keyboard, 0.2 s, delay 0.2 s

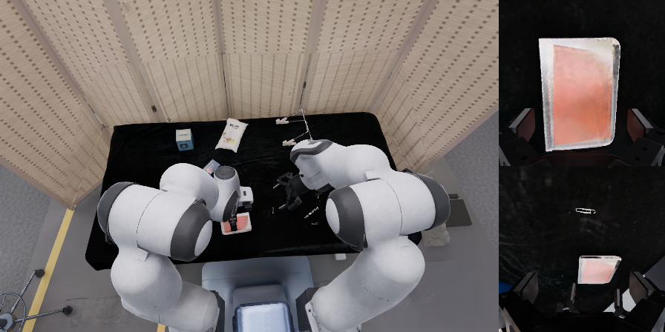R 96 1034 484, -66 74 -14, 20 0 -98, 85. L -94 1100 417, 1 99 -12, 15 -12 -98, 85. Camera 1148, -2 85 53, 100 2 0

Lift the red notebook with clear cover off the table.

L> d3 f11 w2
